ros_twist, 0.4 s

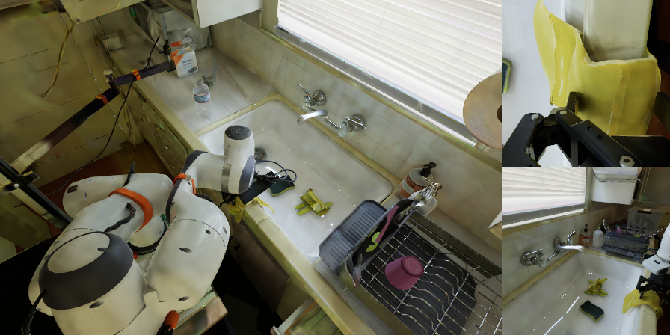R 324 -41 187, 1 2 -100, -100 -4 -2, 77. Camera 60 -463 1006, 36 50 -79, 81 -59 0

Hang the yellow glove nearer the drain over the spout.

twist: {linear: {x: -0.001, y: 0.000, z: 0.030}, angular: {x: 0.01, y: 0.00, z: 0.00}}
gripper: {position: 0.061}
